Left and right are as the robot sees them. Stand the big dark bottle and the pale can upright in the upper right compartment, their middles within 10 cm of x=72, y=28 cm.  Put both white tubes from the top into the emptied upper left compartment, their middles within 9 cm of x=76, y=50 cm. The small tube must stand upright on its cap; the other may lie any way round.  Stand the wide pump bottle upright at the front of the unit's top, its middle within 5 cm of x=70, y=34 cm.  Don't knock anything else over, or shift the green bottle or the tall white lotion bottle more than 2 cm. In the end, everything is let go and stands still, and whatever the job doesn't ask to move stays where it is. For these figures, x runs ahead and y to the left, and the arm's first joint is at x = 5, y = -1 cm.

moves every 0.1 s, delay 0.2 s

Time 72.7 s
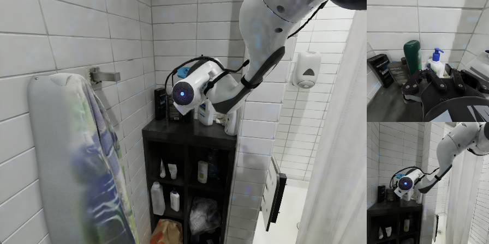C522 R527552462529523593596499470052e566476320

R510501539
R507501538
R505500531
R503500524
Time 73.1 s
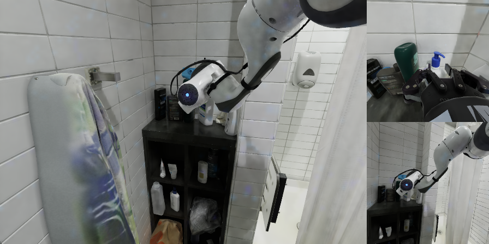C522 R532552472530520593595500469052e566480325

R500499516
R498499510
R498499505500499498460
R499499503500499498460
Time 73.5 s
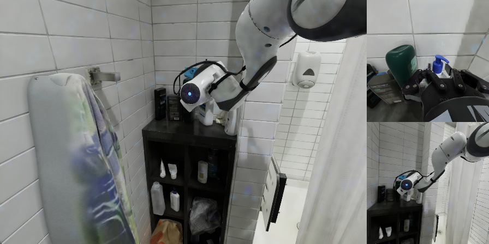C522 R533553478530520593595501469052e565483329

R500498502500499498460
R500498502500500499461
R500498502500500499469
R500498502500500499469
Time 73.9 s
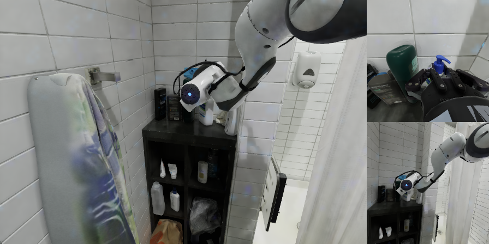C522 R533553479529519594595501470031e565484330

R500498501500500499469
hold
hold
hold
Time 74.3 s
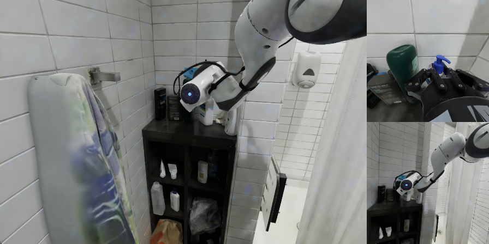C522 R533553479529519594596500470031e565484330

hold
R501499500
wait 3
R500494498
R499490497
R497479491
R496468485
R492469469
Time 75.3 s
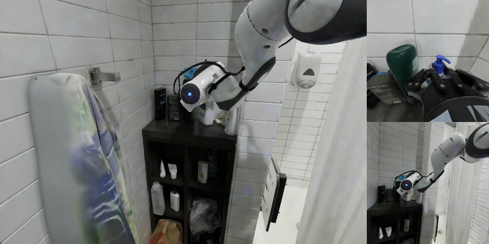C522 R533553480529519594596499470031e565483330

R489473455
R489484442
R491491434
R493498434
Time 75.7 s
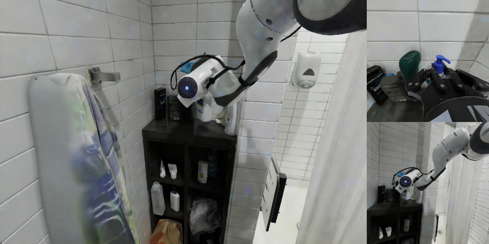C522 R529547475528519594596500472031e565480326

R496502438
R501506452501502502490
R505509465501502502490
R508508477501502502490
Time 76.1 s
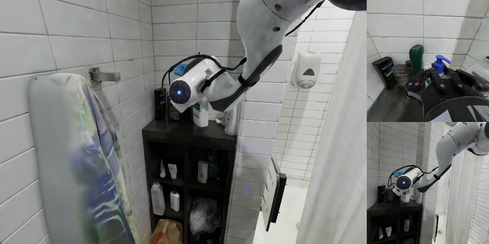C522 R523548461528520594596498472031e566475319

R508506484502502502490
R506500487503502502490
R504497488503501502490
R503496489
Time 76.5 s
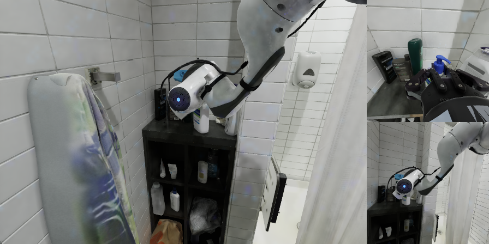C522 R524553456529521593596498471031e566474318

R503496489
R503496489
R503496489
R502496490
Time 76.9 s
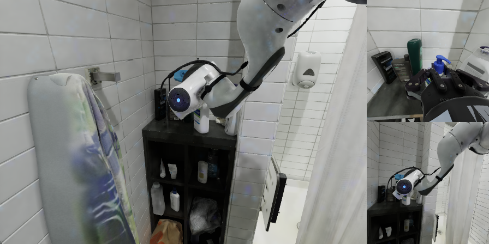C522 R524553456529521593596499470031e566474317

R502496492
R501496495
R501496498
R501496501
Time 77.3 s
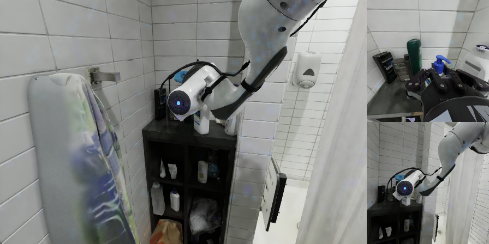C522 R524553454529519594595500470031e566473317

R501497502
R500498503
R500499503
R500500502
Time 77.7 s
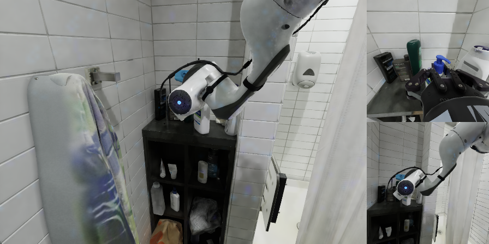C522 R525552453529519594596500470031e567473316

R499500502
R498500502
R498500502
R498500502
R499500502
R499500502
R499500502
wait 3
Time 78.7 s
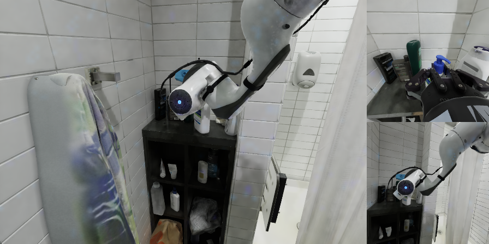C522 R525552453529519594595500470031e567473316

R499502501
R499502501
R499503501
R500505501
R500504501500500499531
R500503501500500499531
R499501501500500500531
R499503500499500500523
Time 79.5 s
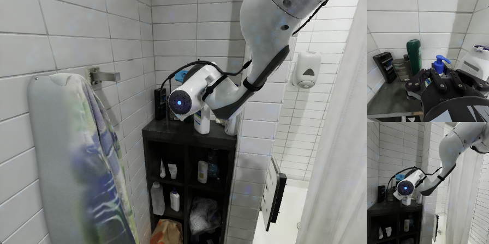C522 R525552453529519594595500470031e567473316

R501507498499500500515
R502509497498500499506
R502510497
R502509497
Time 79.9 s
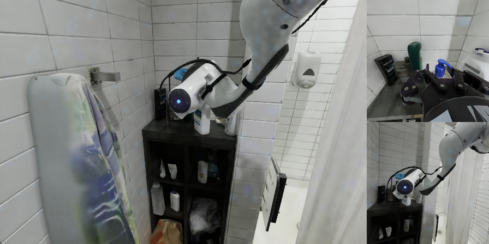C522 R524550454529518594595501470062e567473316

R502506497
R501503497
R501501498
hold
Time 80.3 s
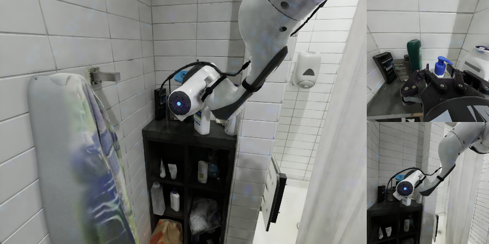C522 R525552454529518594595500470062e566473317

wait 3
R498499492
R496499486
R492498470
R489495455
R487491443
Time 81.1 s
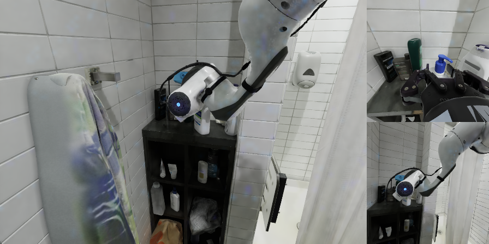C522 R524554452529519594596499471062e567473316

R486488436
R491488445
R497489458
R503491475
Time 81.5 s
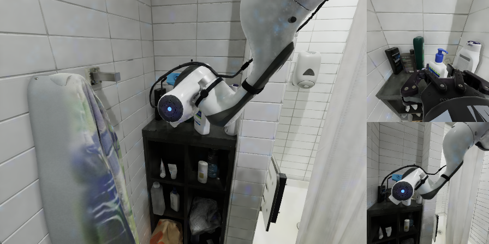C522 R517553438528520594596499472062e568470310

R506493488
R507494494
R505495497
R504496497
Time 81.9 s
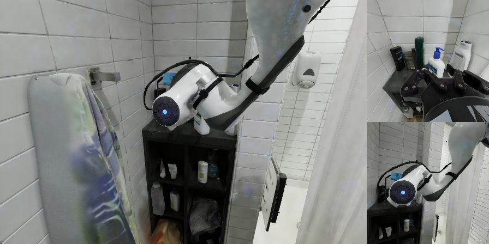C522 R516552430528520594596499472062e570467306

R504495497
R503496497
R501497498
R501498499
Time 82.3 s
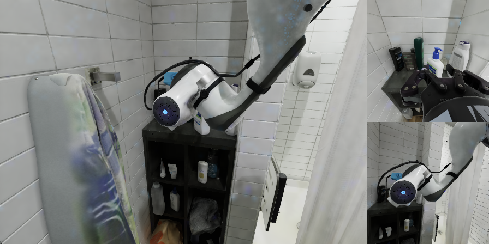C522 R517551430529520594596499471062e570467306

hold
hold
hold
hold
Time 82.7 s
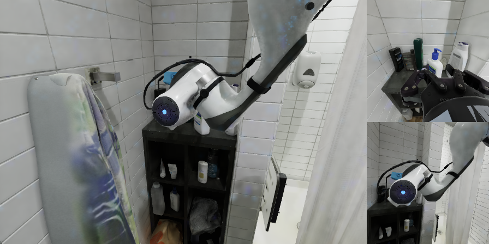C522 R517550429529519594595499470062e570467305

hold
hold
hold
hold
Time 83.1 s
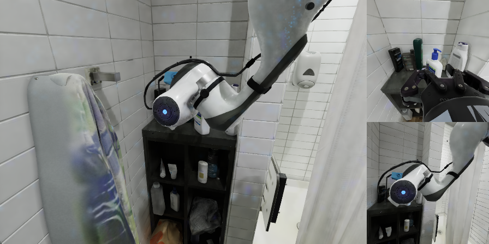C522 R518550430529519594595499470062e570467305

hold
hold
hold
hold
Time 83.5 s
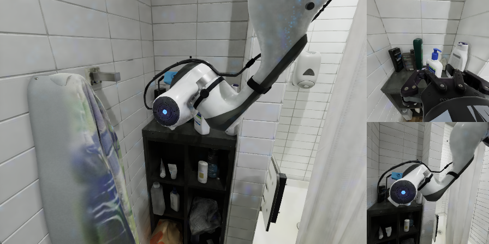C522 R518550430529519594595499470062e570467305

hold
hold
hold
hold
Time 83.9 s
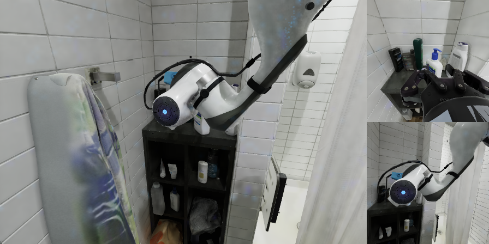C522 R518550430529519594595499470062e570467305

done
